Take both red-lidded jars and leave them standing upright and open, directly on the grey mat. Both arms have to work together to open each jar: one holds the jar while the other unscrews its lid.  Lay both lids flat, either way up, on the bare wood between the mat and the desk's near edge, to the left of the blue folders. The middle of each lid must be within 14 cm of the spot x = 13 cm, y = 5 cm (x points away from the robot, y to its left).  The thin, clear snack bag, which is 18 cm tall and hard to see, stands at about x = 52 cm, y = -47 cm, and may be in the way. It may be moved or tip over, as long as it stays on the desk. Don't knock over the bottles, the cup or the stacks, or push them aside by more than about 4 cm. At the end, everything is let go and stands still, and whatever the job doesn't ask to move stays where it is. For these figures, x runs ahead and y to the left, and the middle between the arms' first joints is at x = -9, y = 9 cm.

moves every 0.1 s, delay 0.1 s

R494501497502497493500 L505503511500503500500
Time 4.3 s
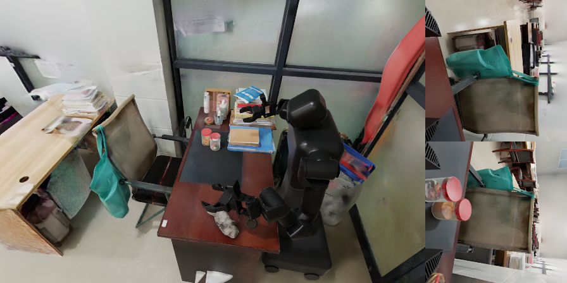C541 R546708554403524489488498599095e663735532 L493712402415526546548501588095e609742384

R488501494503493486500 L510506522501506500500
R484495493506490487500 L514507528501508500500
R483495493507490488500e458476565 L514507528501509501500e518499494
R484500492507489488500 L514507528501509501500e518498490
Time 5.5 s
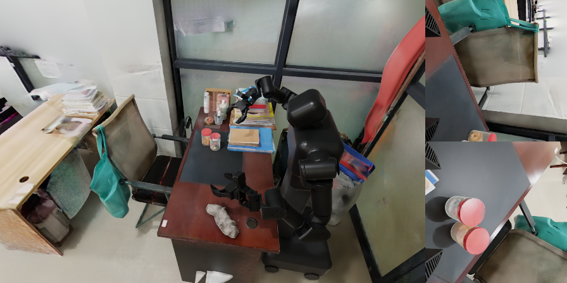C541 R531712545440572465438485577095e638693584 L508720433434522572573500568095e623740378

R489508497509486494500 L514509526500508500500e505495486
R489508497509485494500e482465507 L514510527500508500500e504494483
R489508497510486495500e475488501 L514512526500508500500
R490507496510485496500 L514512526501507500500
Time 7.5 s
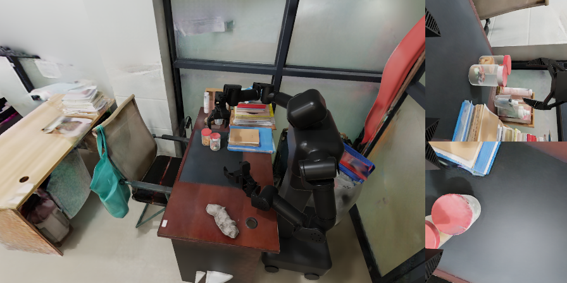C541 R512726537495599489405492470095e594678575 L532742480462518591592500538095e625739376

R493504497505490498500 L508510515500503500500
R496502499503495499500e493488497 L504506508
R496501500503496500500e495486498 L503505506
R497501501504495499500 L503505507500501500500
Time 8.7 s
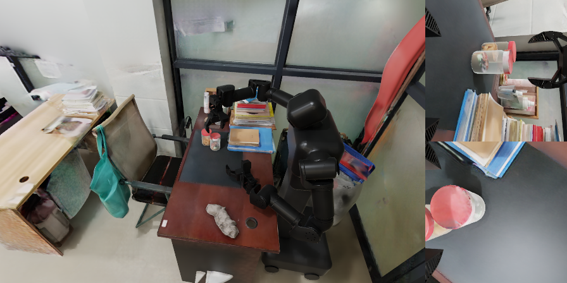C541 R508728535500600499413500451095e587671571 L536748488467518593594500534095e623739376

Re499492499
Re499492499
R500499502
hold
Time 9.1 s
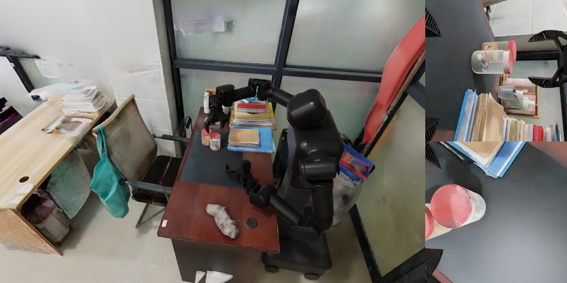C541 R508728535500600500413500451095e587669571 L536748488467518593594500534095e622740376

hold
hold
hold
hold
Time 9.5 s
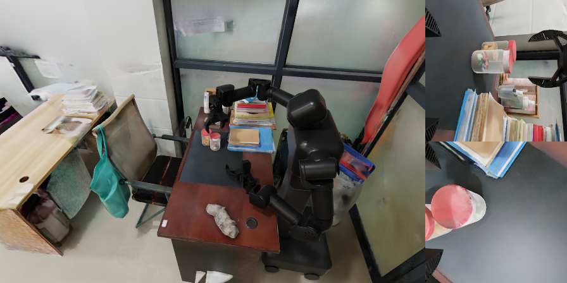C541 R508728535500600500413500451095e587669571 L536748488467518593594500534095e622740376

hold
hold
R501509500
R502517501501500499500
R504520501
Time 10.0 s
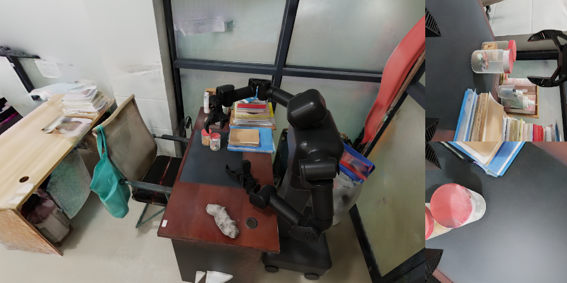C541 R508731535500600500413500451095e587670571 L536748488467518593594500534095e622740376

R503516500
R502513499
R502511500e500496500
R501509500e500494500
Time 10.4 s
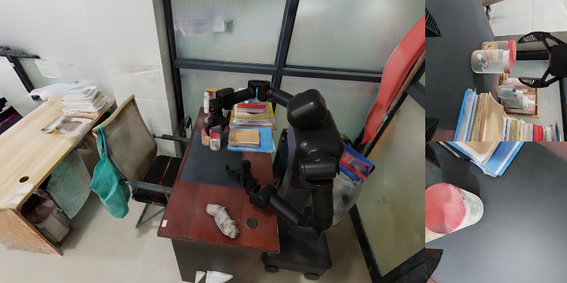C541 R509737535500600500413500451095e587671571 L536748488467518593594500534095e622740376

R500506501
R500506500
R500507499
R501508499
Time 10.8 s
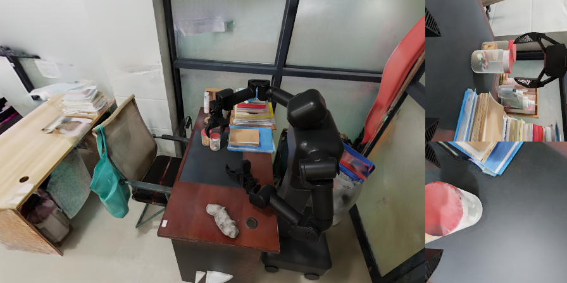C541 R509739536500600500413500451095e587670571 L536748488467518593594500534095e622740376

R501506499
R500503499500499500461
R500501499500499500461
R500501500500500500465
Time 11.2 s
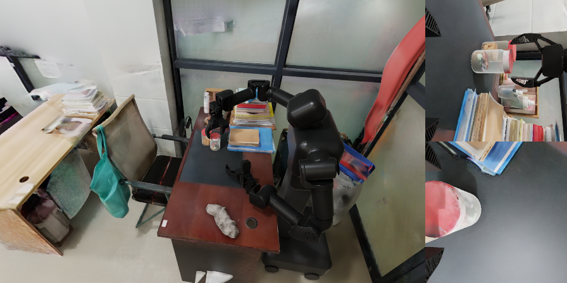C541 R509740535500600500413500451081e587671571 L536748488467518593594500534095e622740376

R500501500500500500476
R500502500501500500486
R500502500501500500486
R501501500500500500486
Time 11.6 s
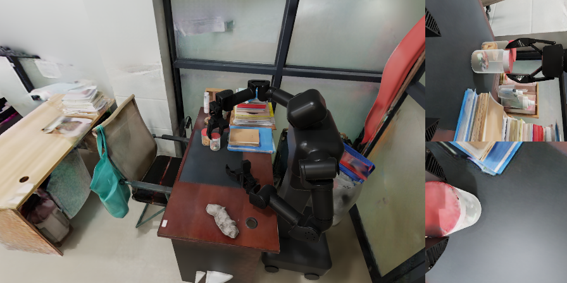C541 R509740535500600500413500451070e587670571 L536748488467518593594500534095e622740376

hold
Re499496499
Re499496499
hold
hold
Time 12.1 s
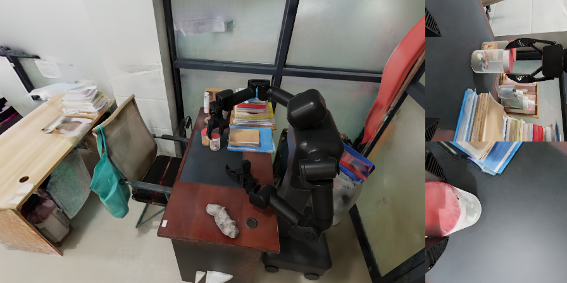C541 R509740536500600500413500451070e587669571 L536748488467518593594500534095e622740376

hold
R502486498
R503472496
R500462495
R506472484
